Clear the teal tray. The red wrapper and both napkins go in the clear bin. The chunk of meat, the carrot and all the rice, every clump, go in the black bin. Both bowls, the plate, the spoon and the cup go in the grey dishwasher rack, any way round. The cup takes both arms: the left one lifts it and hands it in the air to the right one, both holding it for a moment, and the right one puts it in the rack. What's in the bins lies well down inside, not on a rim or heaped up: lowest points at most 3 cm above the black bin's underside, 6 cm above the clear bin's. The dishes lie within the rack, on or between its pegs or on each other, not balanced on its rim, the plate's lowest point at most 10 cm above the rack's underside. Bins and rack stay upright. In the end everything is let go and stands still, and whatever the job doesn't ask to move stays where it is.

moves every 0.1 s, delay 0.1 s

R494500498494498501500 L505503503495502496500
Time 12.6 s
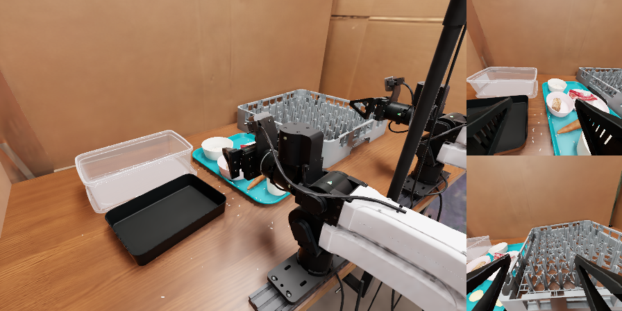C529 R600567459437503577576520562092 L502569384447502585584492553093

R487500496487496501500 L509506506489504493500
R481497494481494502500 L513504509485506491500
R481487494480495505500 L513493510485506492500
R481485495479497507500 L513492510485506493500
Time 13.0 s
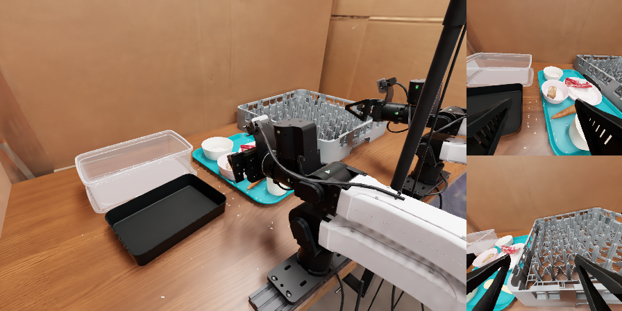C529 R595571457432517571573527563092 L506575387453521586586489549093

R480486495477497507500 L512493510484505494500
R480487495476498506500 L512494510484505494500
R479486495476498506500 L510494510484505494500
R478485494476498507500 L509494510484505494500
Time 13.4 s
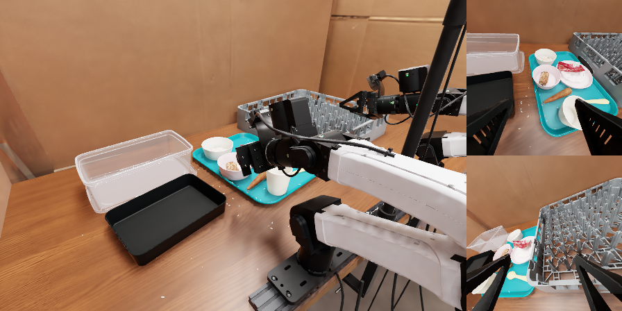C529 R589571454429534561570543557092 L512578390465546582589489544093

R477486493476498506500 L509494511484506495500
R476486492476498506500 L510493512483506495500
R476486491475498505500 L510493513483507496500
R476485491475499505500 L510493514484507496500
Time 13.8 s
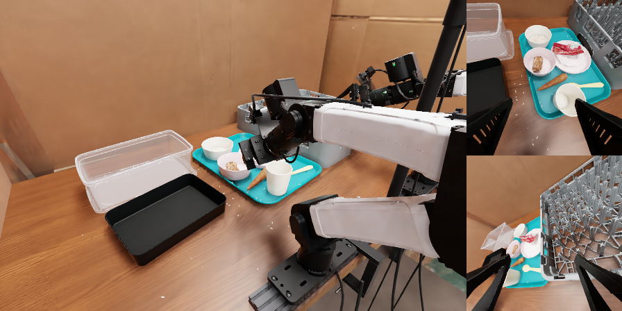C529 R583571451428549549570557544092 L516580392477568570591491539093

R474485491475499505500 L510494513484507497500
R474485491475500504500 L510495513484507498500
R474486490475500503500 L510495514483508498500
R474486490475501502500 L509495515483508499500
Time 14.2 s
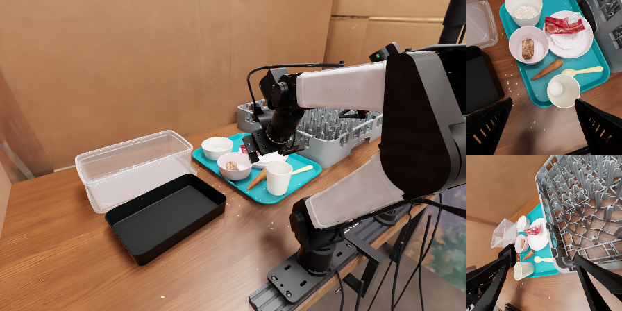C529 R576572448430563533571565526092 L521583394489585552594492533093

R474485491476501502500 L509496516483509499500
R474485491476502501500 L510497516483509500500
R474486490476502499500 L511498516483510500500
R473487490476503498500 L511499517483510500500
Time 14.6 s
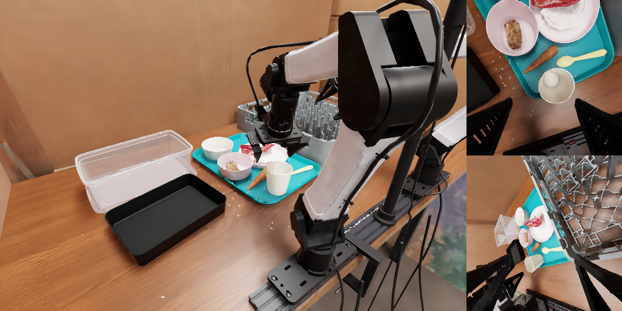C529 R570572445434574516575566507092 L525584397497596529596495526093

R473487491476504498500 L511500517483510500500
R472487491476505497500 L510500517485509501500
R472487490477505497500 L510500516487509501500
R470488490477506496500 L505498513493506501500
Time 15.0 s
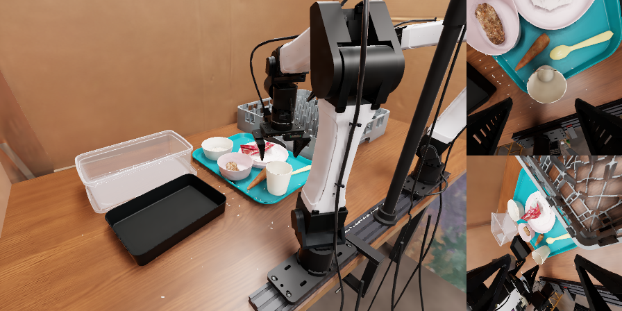C529 R564571442441581499580558487092 L530586401501600507598498518093

R472489490478506495500 L501497510498504502500
R478490493484505498500 L499495507501503502500
R480491493487504498500 L499495506501502502500
R482491492487504497500 L499495505
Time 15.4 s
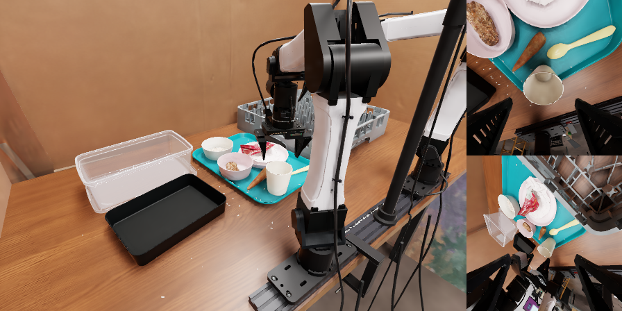C529 R558570439447584485583547471092 L531587403501600502599499515093

R481492493488503497500 L499495506
R483493494489503498500 L500496504
R484493495491503498500 L500498502
R484493494491502498500
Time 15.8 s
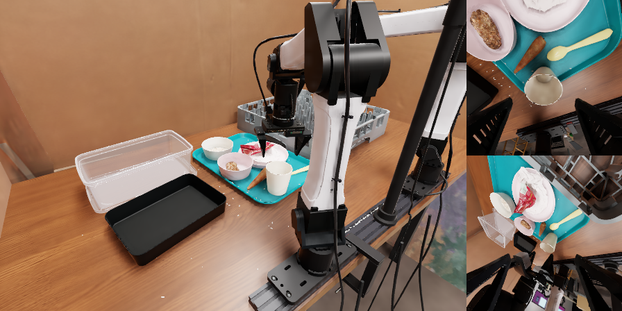C529 R554569438452584477585539464092 L530585404500600503599500514093

R485493494491502498500
R486494494492502499500
R488494496494502500500
R491495496496501501500
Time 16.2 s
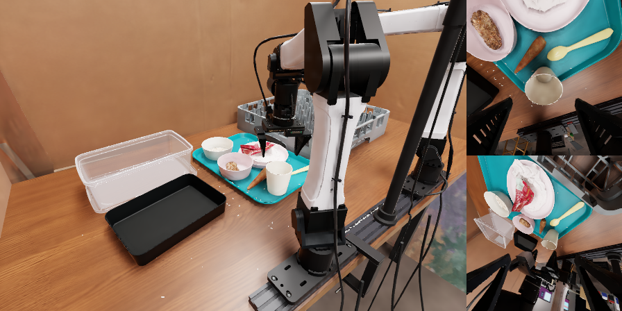C529 R552568437454584471585532459092 L530585404500600503599500513093

R493495497
R494496497
R494496497
R494496497
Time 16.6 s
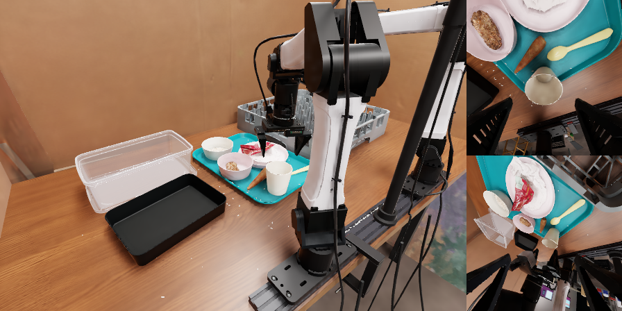C529 R551568437454584470585532458092 L530585404500600503599500513093

R495497498
R497498498
hold
hold
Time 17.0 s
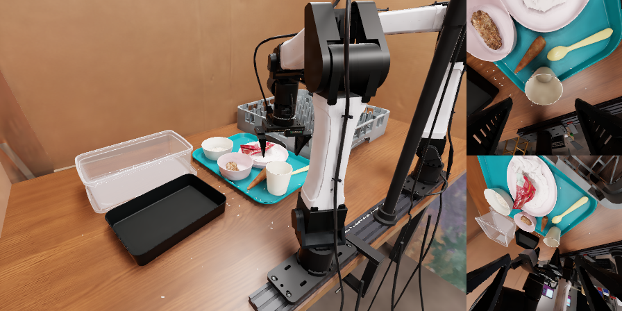C529 R550567436453583469585532457092 L530585404500600503599500513093

hold
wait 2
L500513497
L500523495
L501530490
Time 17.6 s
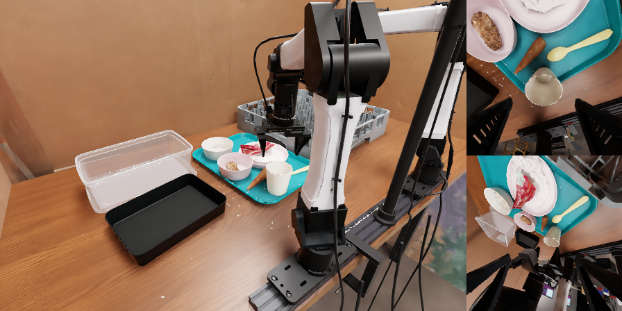C529 R549567436453583469585532457092 L530586404499600504599500513093

L501530488
L500525490
L500522492
L500520492
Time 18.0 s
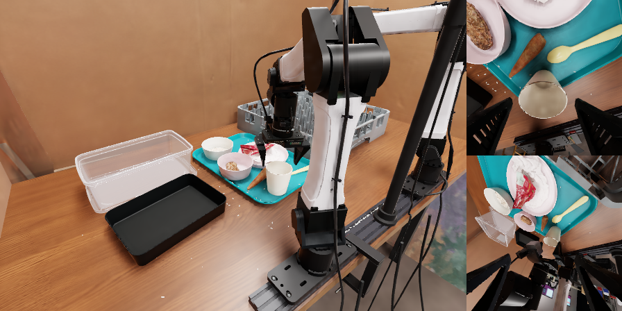C529 R549567436453583469585532457092 L531594403500600505599500513093

L500517492
L500516492
L500516493
L500517492
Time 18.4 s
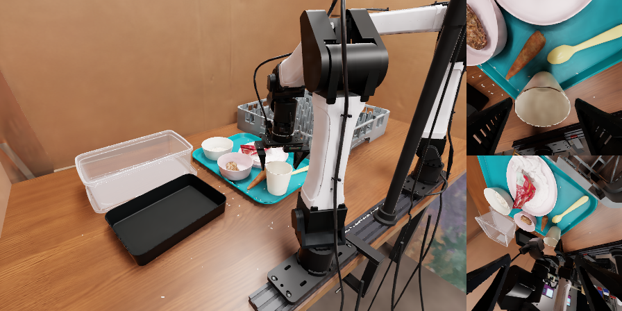C529 R549567436453583469585532457092 L531597403500600505599500514093

L500517492
L500514492
L499511492
L499509492
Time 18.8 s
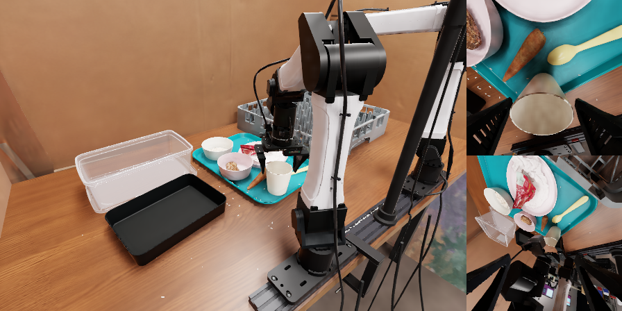C529 R549567436453583469585532457092 L531599403500600504599500514093

L499508493
L499508493
L499508493
L499506494
L499503496
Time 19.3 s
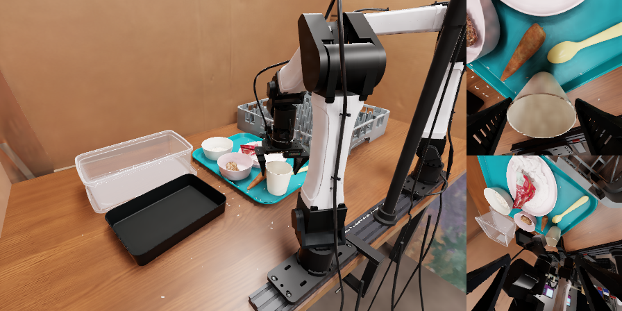C529 R549567436453583469585532457092 L531601402500600503599500513093

L499502499
hold
hold
hold
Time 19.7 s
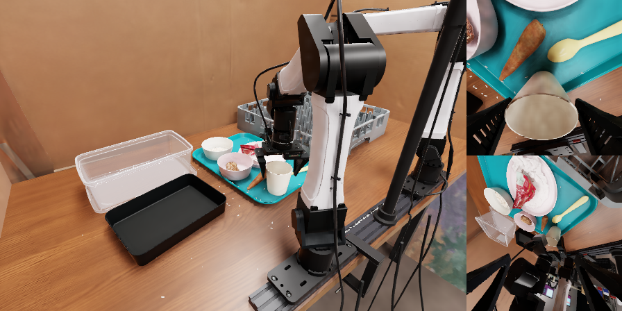C529 R549567436453583469585532457092 L531601402500600503599500513093

hold
L500500499500500500460
L500500500500500500460
L500500500500500500460
L501500500500500499460
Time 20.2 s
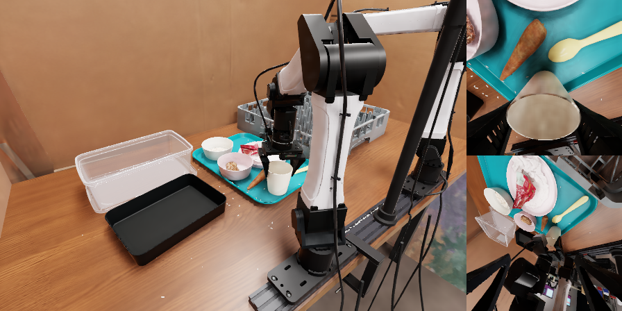C529 R549567436453583469585532457092 L531602402499600503599500513073

L501500500500500499460
L501488500
L501477500
L501456504503501499490
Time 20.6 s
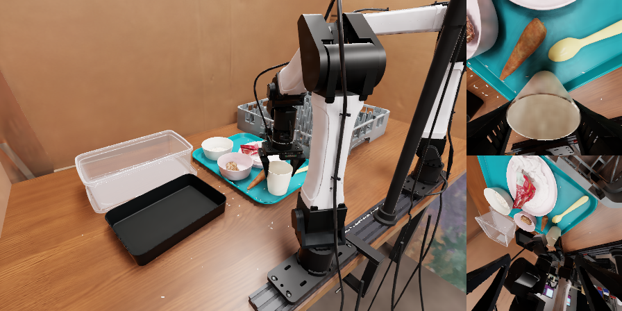C529 R549567436453583469585532457092 L531601401499600501599501513073

L501438510507501500490
L503440521518503499490
L505451527526505499490
L508467523526506498490
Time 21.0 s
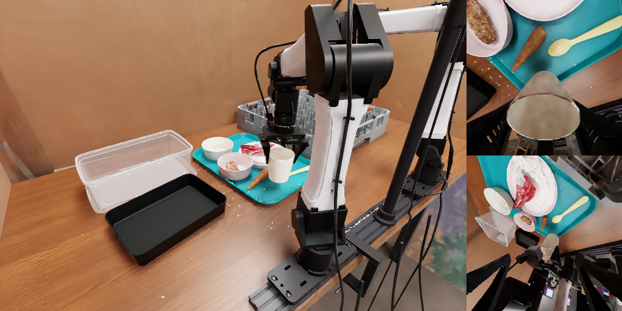C529 R549567436453583469585532457092 L531588402499600505599500511073

L509476521525507497490
L511485514523508496490
L512487513522509496490
L512485512522509496490
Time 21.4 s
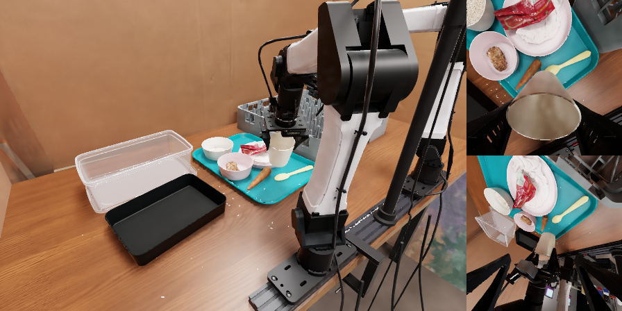C529 R549567436453583469585532457092 L532583409501594533600497505073

L512485513523509496490
L512485513523509496490
L513485513522509496490
L512485513522509496490
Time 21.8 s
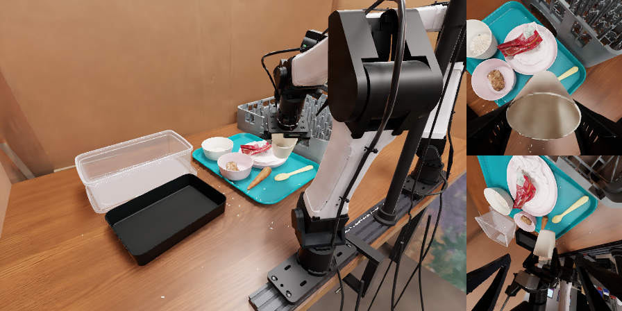C529 R549567436453583469585532457092 L534581415506583556600495496073

L511484512522509496490
L510484512522509496490
L510485511521508497490
L509487506515507497490
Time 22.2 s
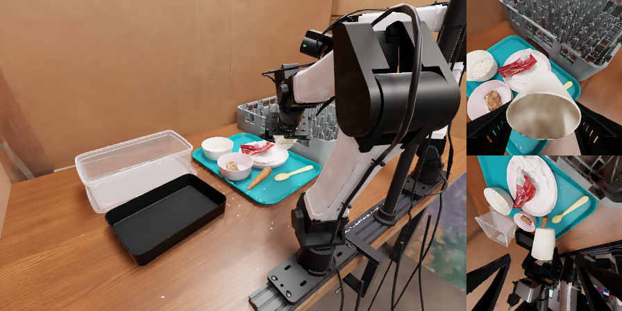C529 R549567436453583469585532457092 L537579420512566574599496487073

L508488504513506497490
L507486507514506498490
L507485507514506498490
L506487504512505498490
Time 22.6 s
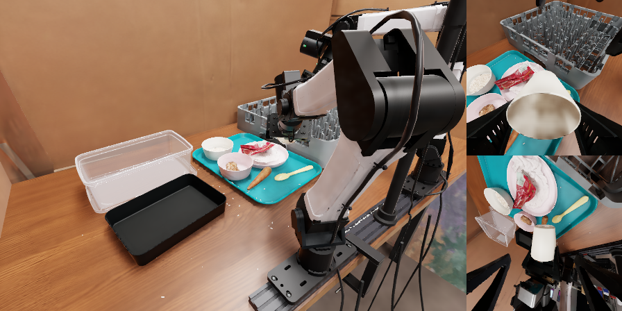C529 R549567436453583469585532457092 L539578423517555582598496482073

L505487504512505498490
L505487505512505498490
L505488505511505498490
L505491502507504498490
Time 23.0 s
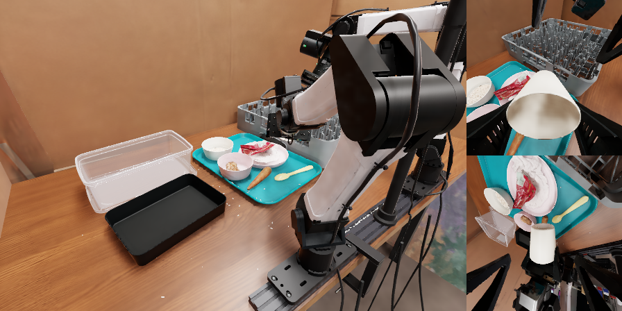C529 R549567436453583469585532457092 L540576425520544587598498478073

L503495500503503498490
L502496500
L501494501
L501494501
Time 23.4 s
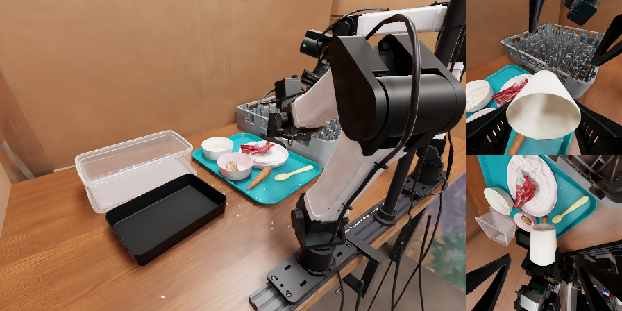C529 R549567436453583469585532457092 L540576425522542588597498476073

L501494501
L501494501
L501495500
L500496500
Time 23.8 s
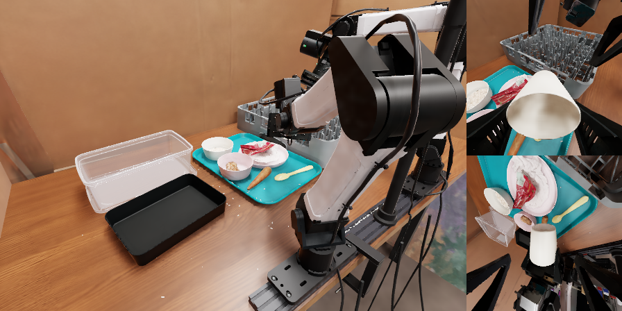C529 R549567436453583469585532457092 L540576425524541588597497475073

L500496501
L500496501
L500497500
L500497500
L500497500
L500497500
L500497500
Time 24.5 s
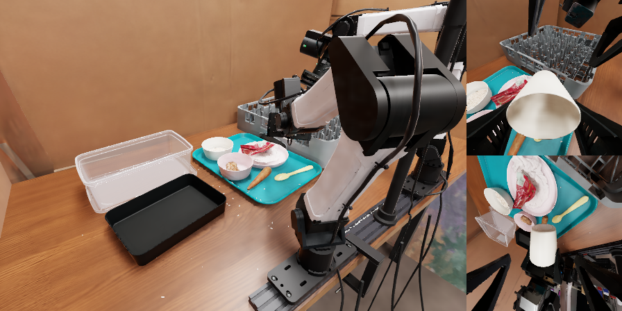C529 R549567436453583469585532457092 L541575426524541588597497475073

hold
hold
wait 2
R493511497
R486521494
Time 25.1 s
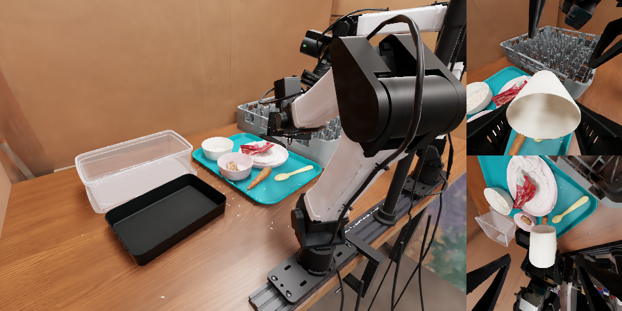C529 R549567436453583469584533458092 L541575425524540588597497475073

R484530491
R490536489497502495500
R496528493497503495500
R498523494498503496500
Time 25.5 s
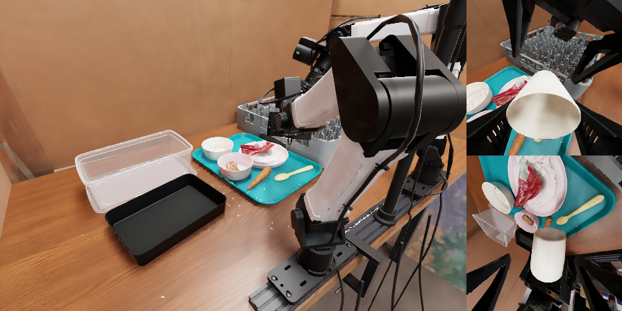C529 R543573433452582469585535460092 L541575425524540588597497475073

R498521496499503497500
R498522494499502497500
R500520495498502496500
R501518496498502496500
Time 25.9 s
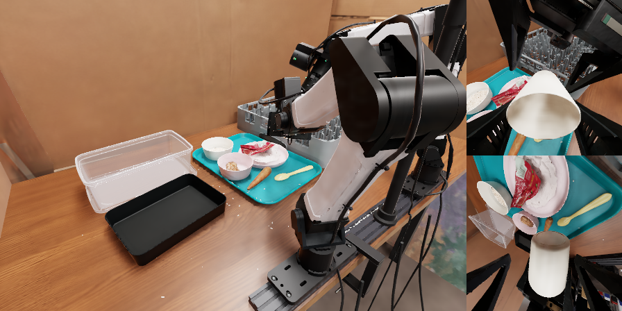C529 R540577432451582470584535459092 L541575425524540588597497475073

R500517497498502497500
R500517496498501497500
R501518496498501497500
R501518496499501497500
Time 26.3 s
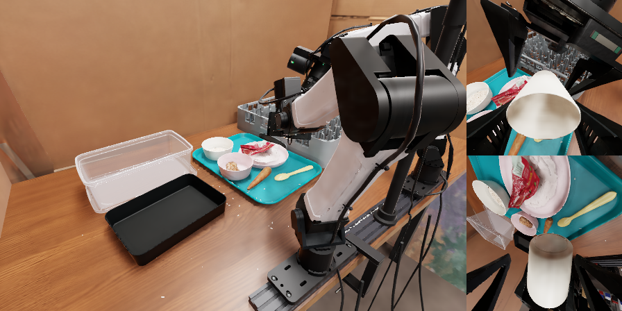C529 R539579431452582469584534458092 L541575425524540588597497475073

R502517496499501497500
R503514497499501497500
R504512498498502497500
R504511498498502497500
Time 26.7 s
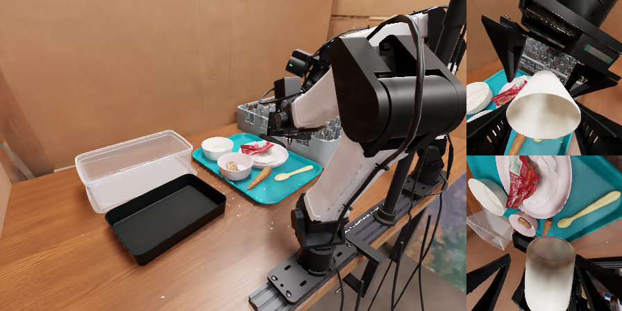C529 R538581431452582469584534459092 L541575425524540588597497475073

R504511498499502497500
R504511498499501498500
R503508499
R502504499
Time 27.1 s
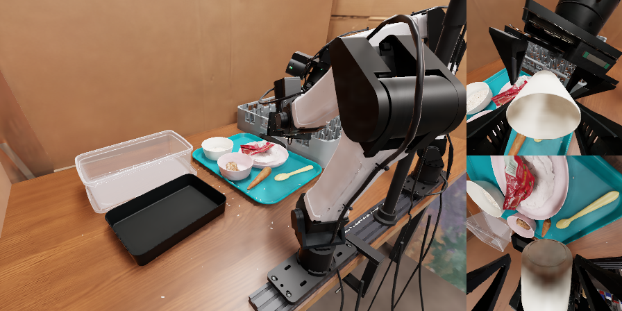C529 R539583430453583469585533458092 L541575425524540588597497475073

hold
hold
hold
hold
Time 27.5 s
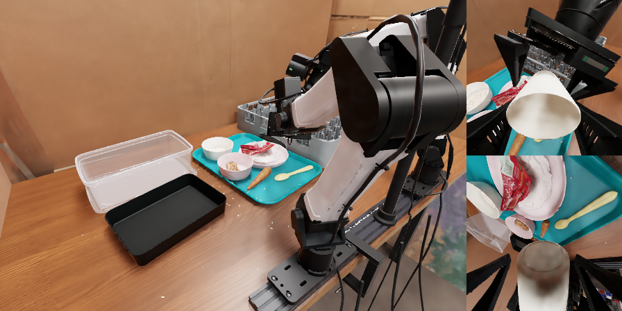C529 R539584430453583469585532457092 L541575425524540588597497475073

hold
R500499500500500500460
R500499500500500500460
R500499500500500500460
R500499501500500500460
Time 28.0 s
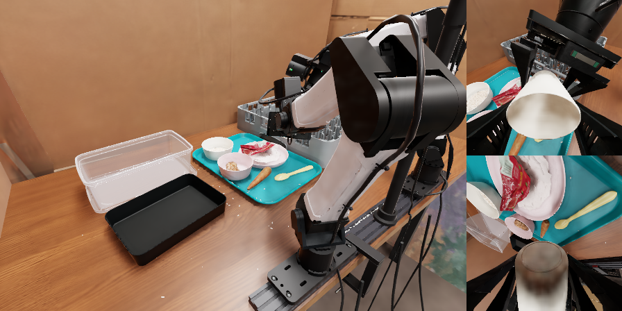C529 R539584430453583469585532457065 L540575426524540589597498475073

R500499501500500500460
R500499501500500500460
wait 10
R499499501
hold
L500500500500500500520
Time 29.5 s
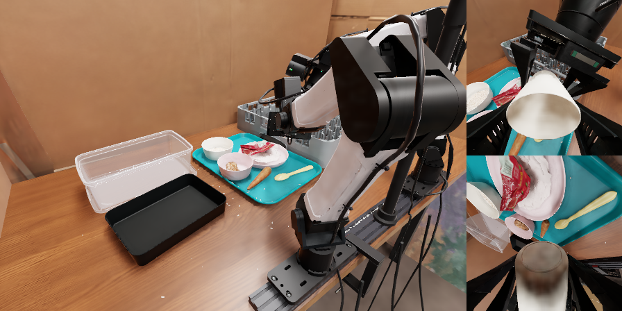C529 R539584430453583469585531457065 L540575426524540589597498475073

L500500500500500500520
L500501500500500500517
R498498500
R499498500 L500502500
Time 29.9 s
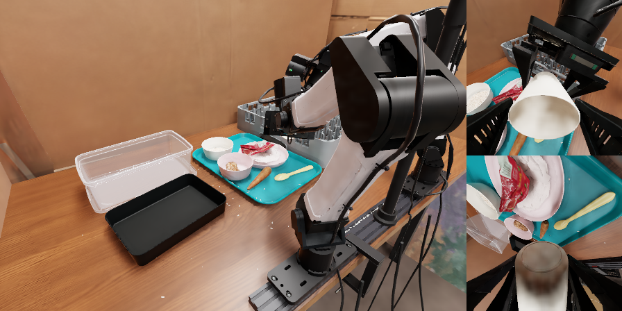C529 R540584430454583469585531457065 L540574426524540589597498475092

R499498500 L500502500
R504502511501500501490 L496496487
R508506522502499501490 L492490474499500501500
R508507521 L493488475
R515504523505496500490 L493497490497503505496
R522498524508493500490 L492512502491504507500
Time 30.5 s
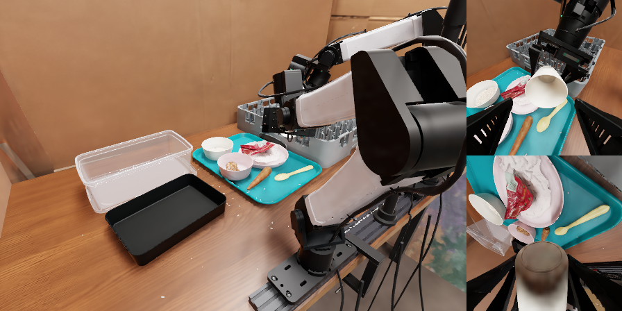C529 R542585436454584471584532457065 L538570420522540589597498477091

R528494530512491501490 L488514509489504510500
R520492525511492503490 L490507508494503508500
R520488525513491504490 L489507510494503509495
R524485526514490503490 L487511511492503511495
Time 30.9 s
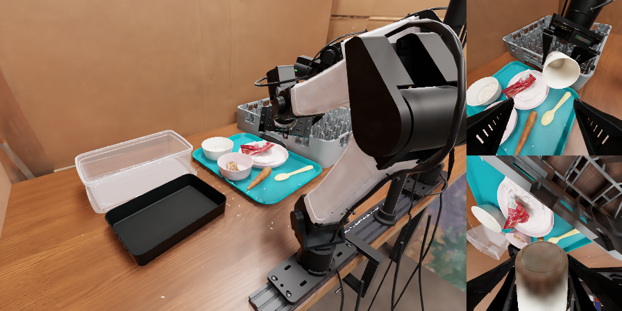C529 R549587444457587474587532463065 L536572421522550584596502473088

R530483531516490503490 L484514515489503512500
R522483525515491504490 L486512511492502510500
R522483525515490503490 L485511511493503511495
R525485526515489502490 L485513510491503511495
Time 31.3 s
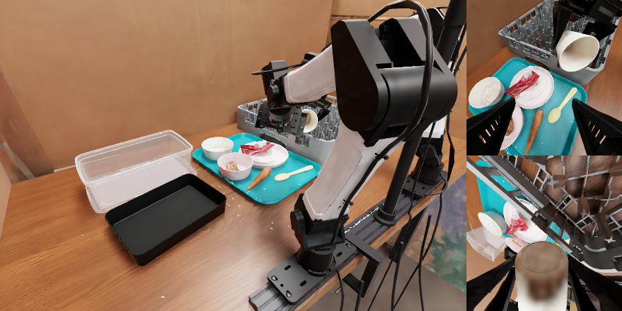C529 R557586453459589480589535472065 L533574425520559578595508469083

R530486532516489501490 L483514513489504512500
R522485525515491502490 L486512510492503510500
R522485525515490501490 L486511510492504510494
R525485527515489500490 L485513509490504510494
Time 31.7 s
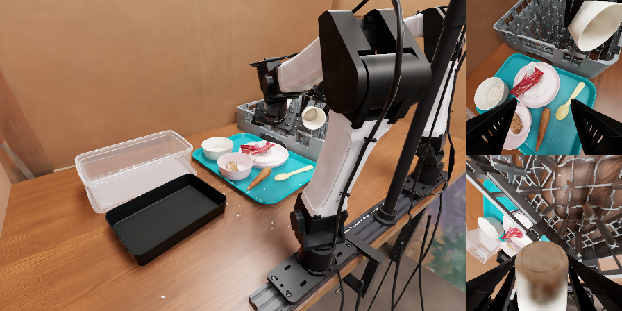C529 R565586462461591487592536483065 L530576429518568571593513465079

R531486533516488499490 L484515512488505511500
R523488525514490499490 L486513509491504509500
R523490524514489498490 L487513509492505509500
R525491525513488497490 L487513508490506509500
